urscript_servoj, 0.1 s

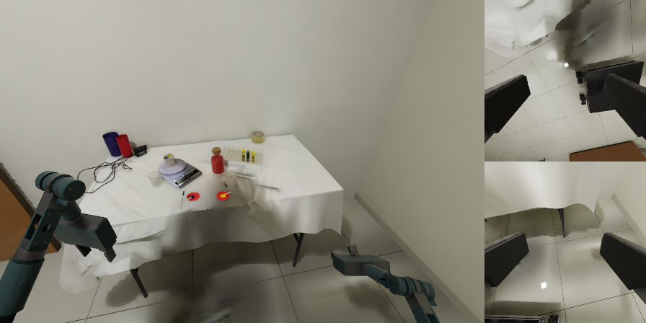R joints -101 78 99 -101 21 45 -9, 589 -408 -87, 73 1 -68, 0 -100 -1, 80. L joints -109 -82 104 -117 -16 132 -10, 471 431 104, 2 0 -100, -20 -98 0, 80. Torso joints 56. Base. Camera 101 0 687, 83 0 -55, 0 -100 0
servoj([-1.7684, 1.3608, 1.7302, -1.7675, 0.3668, 0.7922, -0.1611]) # right
rq_move(0) # right
servoj([-1.9081, -1.4324, 1.8118, -2.0472, -0.2810, 2.3117, -0.1819]) # left
rq_move(0) # left
set_torso([0.056])
set_base([0.000, 0.000, 0.0000])

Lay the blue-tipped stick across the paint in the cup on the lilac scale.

set_base([0.009, 0.003, -0.0191])
